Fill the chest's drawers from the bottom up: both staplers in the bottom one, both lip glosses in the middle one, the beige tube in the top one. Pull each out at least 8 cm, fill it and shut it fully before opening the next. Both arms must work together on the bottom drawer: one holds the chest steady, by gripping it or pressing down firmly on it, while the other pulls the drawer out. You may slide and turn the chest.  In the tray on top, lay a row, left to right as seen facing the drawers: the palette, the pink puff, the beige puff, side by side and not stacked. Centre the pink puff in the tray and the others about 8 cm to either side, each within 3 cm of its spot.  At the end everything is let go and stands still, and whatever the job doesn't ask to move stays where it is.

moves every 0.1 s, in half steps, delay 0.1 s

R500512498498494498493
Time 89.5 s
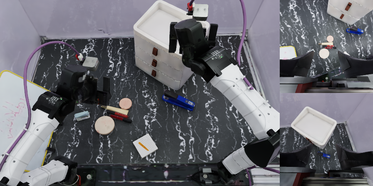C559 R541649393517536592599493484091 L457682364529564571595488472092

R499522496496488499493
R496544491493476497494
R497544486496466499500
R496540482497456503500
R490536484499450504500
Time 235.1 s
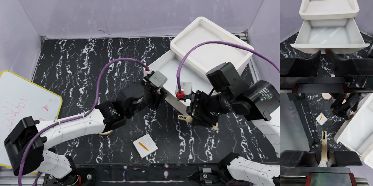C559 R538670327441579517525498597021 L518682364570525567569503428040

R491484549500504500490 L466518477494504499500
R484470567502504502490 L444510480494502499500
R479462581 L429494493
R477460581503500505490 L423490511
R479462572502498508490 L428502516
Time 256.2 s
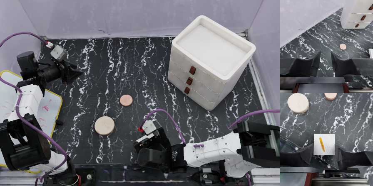C559 R503727326463559572586494550077 L433685394571526565568498426040

R481452498500500510490
R477456499501502512490
R473454500501502514490
R469452499502502516490
R467452501500502518490
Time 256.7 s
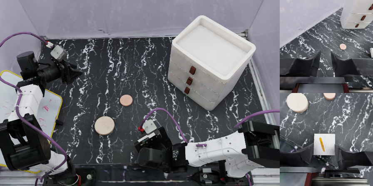C559 R505726326464560572586491550077 L433685394571526565568498426040

R471456500500502518490
R482470502501502512490
R492488502
R498500500
R502504500
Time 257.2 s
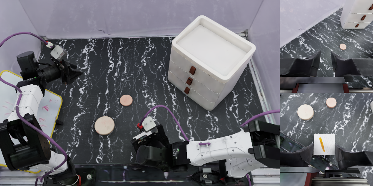C559 R500719326460556572587498549077 L433685394571526565568498426040

R502506500
R502506500
R502506500
R502506500
R502504500
R502506500
R502506500
R502504500
R506496507
R510486516
R520466532500496500490
R529448547
R537422563498492502490
R542412568498488500490
R545406574497484497490
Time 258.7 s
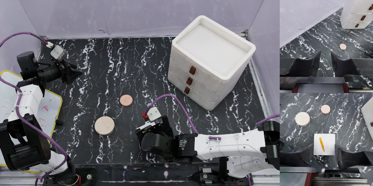C559 R505712335462555574589499546077 L433685394571526565568498426040

R543398574497480497490
R541396575497478497490
R541396571497476495490
R540400569497474495490
R538400567497472497490
